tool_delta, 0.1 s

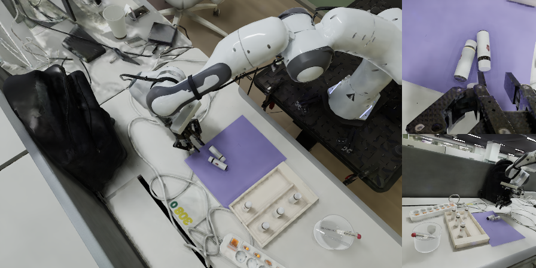R 0 959 415, 60 72 -36, -53 1 -85, 30. Camera 1041, 1 90 44, 100 -1 0

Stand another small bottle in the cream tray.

R507499546500500499499
